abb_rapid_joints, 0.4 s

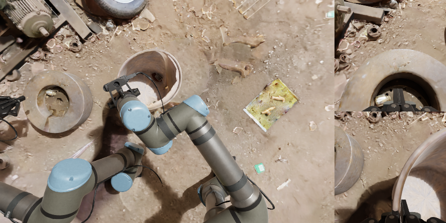R joints 124 -76 75 -112 -78 11, 468 236 381, 24 38 -89, 45 -86 -25, 7. L joints -20 -106 -77 -97 57 109, 457 738 307, 46 -36 -81, -59 -80 2, 0. Camera 451 17 1110, -8 4 -100, -1 -100 -4
T_ROB_R: MoveAbsJ [124.0,-76.1,75.2,-112.5,-78.1,11.2], vmax, fine, tool0;
T_ROB_R: g_MoveTo 6.6;
T_ROB_L: MoveAbsJ [-20.1,-106.2,-77.5,-97.3,57.3,108.8], vmax, fine, tool0;
T_ROB_L: g_MoveTo 0.0;

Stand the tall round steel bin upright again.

T_ROB_R: MoveAbsJ [126.2,-74.5,73.5,-112.1,-81.7,12.0], vmax, fine, tool0;
T_ROB_R: g_MoveTo 0.0;
T_ROB_L: g_MoveTo 0.1;
